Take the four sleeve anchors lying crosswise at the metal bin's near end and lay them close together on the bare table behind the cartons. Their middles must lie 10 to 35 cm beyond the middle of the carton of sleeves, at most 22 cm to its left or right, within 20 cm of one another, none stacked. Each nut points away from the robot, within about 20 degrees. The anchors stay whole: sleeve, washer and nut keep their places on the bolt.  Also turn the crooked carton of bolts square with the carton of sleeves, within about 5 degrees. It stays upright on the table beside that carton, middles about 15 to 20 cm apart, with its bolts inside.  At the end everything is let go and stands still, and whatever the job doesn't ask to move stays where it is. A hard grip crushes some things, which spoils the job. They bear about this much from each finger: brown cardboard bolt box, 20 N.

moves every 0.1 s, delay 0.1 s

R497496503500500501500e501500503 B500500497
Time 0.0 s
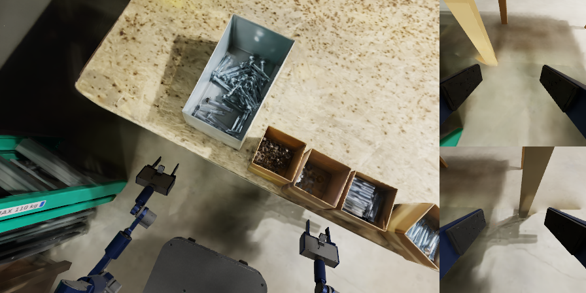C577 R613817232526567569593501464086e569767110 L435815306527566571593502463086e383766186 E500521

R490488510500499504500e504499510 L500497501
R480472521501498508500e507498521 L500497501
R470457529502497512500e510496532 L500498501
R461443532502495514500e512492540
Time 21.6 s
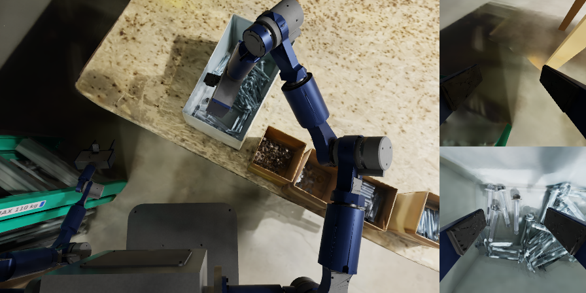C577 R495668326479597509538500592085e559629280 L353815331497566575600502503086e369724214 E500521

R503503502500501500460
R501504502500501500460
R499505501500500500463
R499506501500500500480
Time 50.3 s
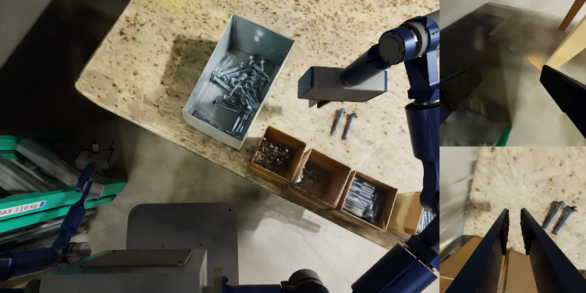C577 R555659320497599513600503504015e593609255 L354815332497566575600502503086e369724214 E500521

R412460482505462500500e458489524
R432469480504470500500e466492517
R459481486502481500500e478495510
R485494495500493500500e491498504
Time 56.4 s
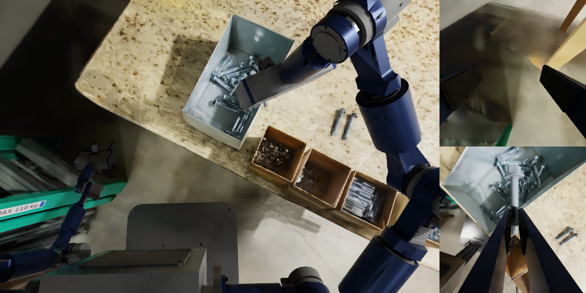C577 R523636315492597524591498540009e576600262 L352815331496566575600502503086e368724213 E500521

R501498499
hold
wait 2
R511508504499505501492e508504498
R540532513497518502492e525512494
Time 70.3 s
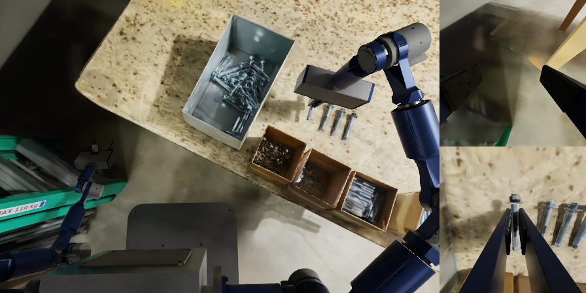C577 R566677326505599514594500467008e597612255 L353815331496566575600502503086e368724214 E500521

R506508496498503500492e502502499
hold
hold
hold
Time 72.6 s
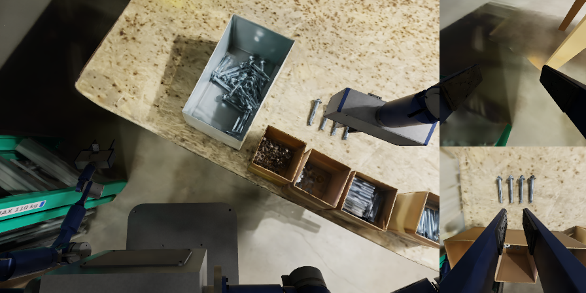C577 R571645300510597522592499461021e604603236 L353815332497566575600502503086e369724214 E500521

hold
hold
hold
hold
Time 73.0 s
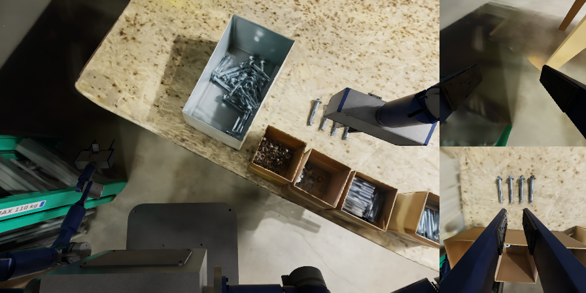C577 R571645300510597522592499461021e604603236 L353815332497566575600502503086e369724214 E500521

hold
hold
hold
hold
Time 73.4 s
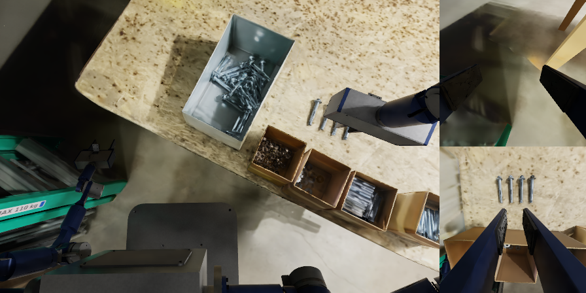C577 R571645300510597522592499461021e604603236 L353815332497566575600502503086e369724214 E500521

hold
hold
hold
hold
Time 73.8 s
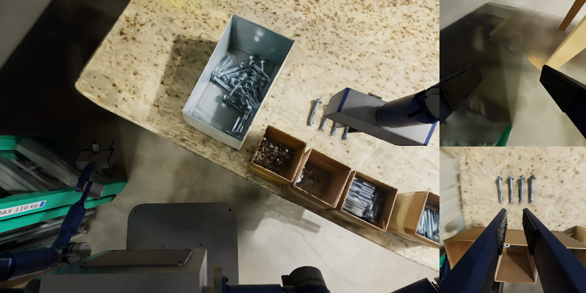C577 R571645300510597522592499461021e604603236 L353815332497566575600502503086e369724214 E500521

done
